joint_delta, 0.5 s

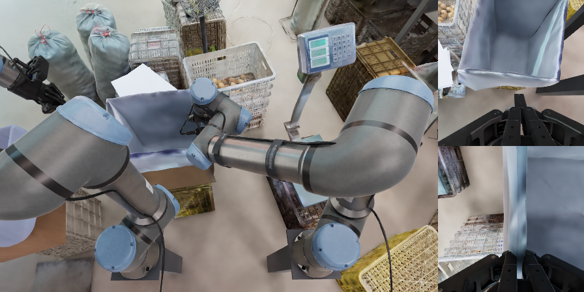R joints -34 -105 -111 -42 78 -136, 481 73 892, 30 6 -95, -18 98 0, 5. L joints -38 -95 -91 -106 73 125, 426 510 1053, 1 -45 -89, -94 -30 14, 1. Camera -81 3 1733, 47 1 -88, -1 -100 -2

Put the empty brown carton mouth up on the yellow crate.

R500496496508500500495
